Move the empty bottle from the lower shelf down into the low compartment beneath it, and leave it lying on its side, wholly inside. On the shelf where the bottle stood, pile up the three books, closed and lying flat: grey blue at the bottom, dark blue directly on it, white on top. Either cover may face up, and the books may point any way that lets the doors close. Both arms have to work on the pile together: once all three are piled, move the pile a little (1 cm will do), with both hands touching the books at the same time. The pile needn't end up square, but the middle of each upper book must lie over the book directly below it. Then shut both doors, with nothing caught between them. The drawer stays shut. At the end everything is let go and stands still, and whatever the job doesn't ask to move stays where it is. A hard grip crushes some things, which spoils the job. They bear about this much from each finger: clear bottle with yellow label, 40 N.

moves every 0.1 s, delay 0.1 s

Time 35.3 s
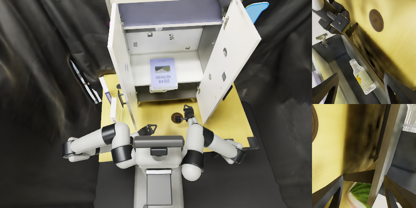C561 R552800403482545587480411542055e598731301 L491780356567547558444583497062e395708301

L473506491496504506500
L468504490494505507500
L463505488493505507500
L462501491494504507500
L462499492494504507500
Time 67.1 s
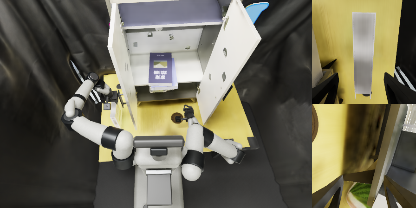C561 R552800403482545587480411542056e598731301 L421759390502600490400501494062e405678327

L499503497
L500502498
hold
hold
hold
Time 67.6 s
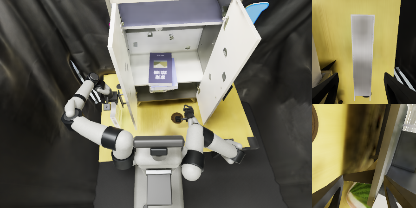C561 R552800403482545587480411542056e598731301 L421759389501599490400500495062e405678327

L500509501
L499517501
L501526500
L505529500499500497500
L507530501499500496500
L507531501500500496500
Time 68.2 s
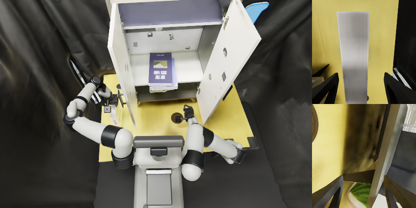C561 R552800403482545587480411542056e598731301 L419769389497599490400497496062e405683328

L505529501500499497500
L504527499
L506514501500500497460
L504505501500500497460
L503499502500499497460
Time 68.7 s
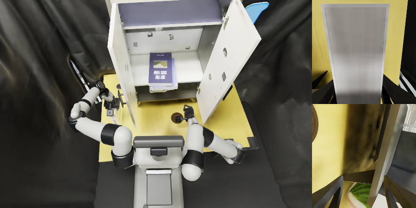C561 R552800403482545587480411542056e598731301 L420780389498599489400498497041e405690330

L503499502500499498467
L502499502500499498467
L501499501500499498467
L502488501
L503477501
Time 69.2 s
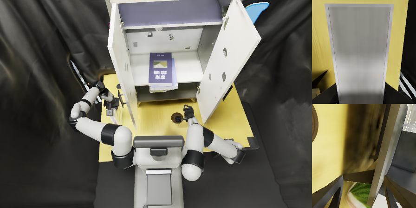C561 R552800403482545587480411542056e598731301 L420780389499599489400499496035e405690330

L502470501
L495465506
L493475506503500503490e498489495
L496487504e497497497
L496496501
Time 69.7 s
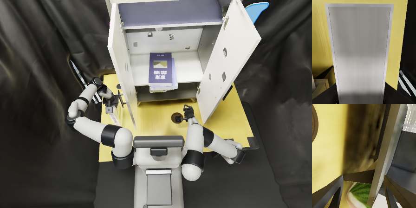C561 R552800403482545587480411542056e598731301 L421771390501599489400501495035e405685329

L499498499
L499496501
L499494503
L499495503
L499496502
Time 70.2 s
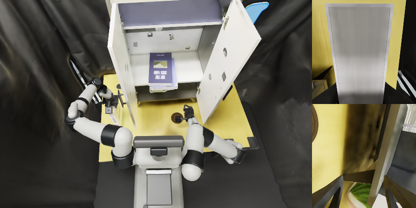C561 R552800403482545587480411542056e598731301 L421771389501599489400500495035e404686328

L500497501
L500498501
hold
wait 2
L504500489499499498490
L507500477499498497490
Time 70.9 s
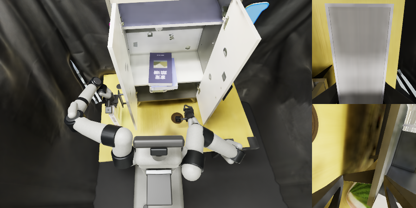C561 R552800403482545587480411542056e598731301 L421770389501599489400500495034e404685327

L508501466499496496490
L507502462498495496490
L509500462498495495490
L508499479499497495490
L509500478500497495490
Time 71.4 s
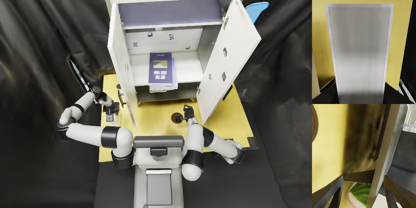C561 R552800403482545587480411542056e598731301 L425770374506599487401504491034e400679316

L511502471500496494490
L513502460499496493490
L508504471499497495490
L507504475500498495490e494496479
L510505472501497493490e495494476
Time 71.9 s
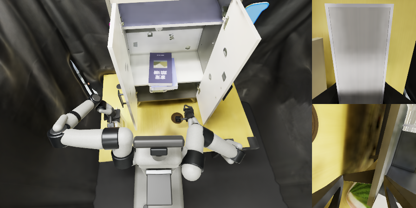C561 R552800403482545587480411542056e598731301 L430770361512599488401511487034e398674306

L514508458499497490490
L509509465498498493490
L509508470499498493490
L512507471502497491490
L518508461500498488490
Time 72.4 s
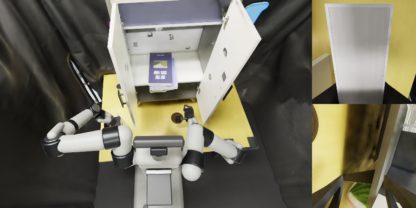C561 R552800403482545587480411542056e598731301 L434772349521597492403520485034e397670296

L513507467498499491490
L513508471500499491490
L517508471503499489490
L522509462501499486490
L527510461502500484490
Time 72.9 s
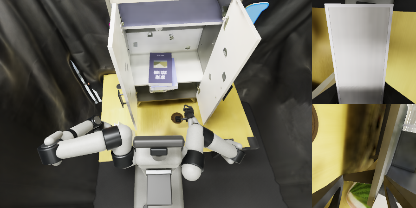C561 R552800403482545587480411542056e598731301 L439775335534594496407533486034e399666289

L531509468506501483490
L523504480504501488490
L527501486506501487490
L533502490511502485490
L542499490513502483490
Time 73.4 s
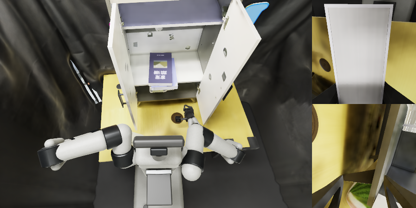C561 R552800403482545587480411542056e598731301 L448779326550587507414550494034e400666286

L544496492513503484490
L543490502516502484490
L543486505517502485490
L543482508516502486490
L543480509516502485490
